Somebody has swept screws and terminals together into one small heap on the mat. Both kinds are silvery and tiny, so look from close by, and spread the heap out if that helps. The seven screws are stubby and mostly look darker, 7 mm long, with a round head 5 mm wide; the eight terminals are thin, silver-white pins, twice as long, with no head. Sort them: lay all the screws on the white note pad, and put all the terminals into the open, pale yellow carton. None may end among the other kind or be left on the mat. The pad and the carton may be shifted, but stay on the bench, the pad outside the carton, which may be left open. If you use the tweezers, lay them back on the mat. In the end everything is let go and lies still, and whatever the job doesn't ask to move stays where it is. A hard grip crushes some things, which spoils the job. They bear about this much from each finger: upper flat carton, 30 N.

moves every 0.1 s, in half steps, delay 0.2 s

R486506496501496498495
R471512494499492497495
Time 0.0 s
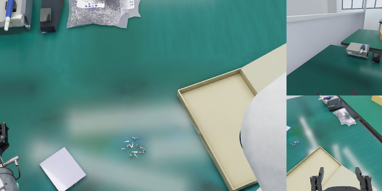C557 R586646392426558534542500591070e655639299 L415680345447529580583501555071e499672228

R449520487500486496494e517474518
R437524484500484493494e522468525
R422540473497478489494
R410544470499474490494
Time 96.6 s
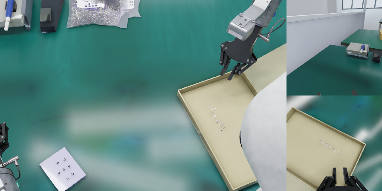C557 R553696393465582455422501562014e629608373 L415680345447529580583501555071e499672228

hold
hold
hold
hold
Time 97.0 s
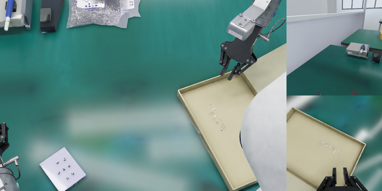C557 R553696393465582455422501562014e629608373 L415680345447529580583501555071e499672228

done
